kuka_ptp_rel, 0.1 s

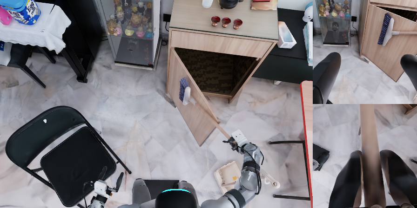R joints -43 -61 56 58 42 11 44, 309 -351 746, 41 11 -90, 51 -85 13, 18. L joints 41 60 -25 4 -61 -55 -21, 165 242 811, 91 -33 -23, -29 -94 18, 69. Camera 75 39 1869, 37 1 -93, 0 -100 -1

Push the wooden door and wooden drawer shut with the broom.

R: PTP_REL {A1 1.49, A2 -2.38, A3 -0.41, A4 -4.01, A5 0.99, A6 1.46, A7 -1.55}
R: GRIP(0.0)
L: GRIP(69.2)
